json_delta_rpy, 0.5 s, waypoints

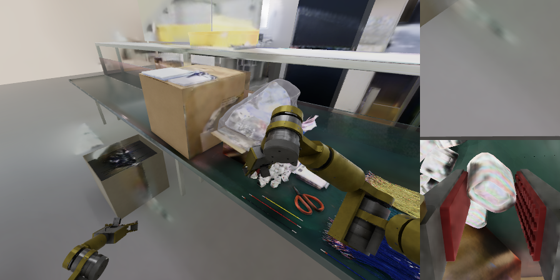R 551 -166 72, 47 0 -88, -23 96 -13, 27. L 569 423 -274, 74 1 -67, 2 -100 1, 83. Base. Camera 52 -2 533, 85 0 -53, 0 -100 -1

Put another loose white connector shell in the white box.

{"right": {"position": {"x": -8.9, "y": -12.3, "z": 16.3}, "rotation": {"roll": -5.1, "pitch": 0.1, "yaw": 9.2}, "grip": 0.24}, "left": {"position": {"x": -0.1, "y": -0.1, "z": 0.1}}}
